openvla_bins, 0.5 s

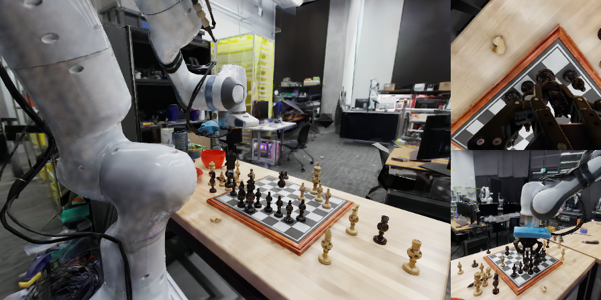R 17 80 741, -2 97 25, 2 -25 97, 25. Camera 387, 0 -97 -24

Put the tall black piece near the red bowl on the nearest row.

128 128 128 129 128 128 0
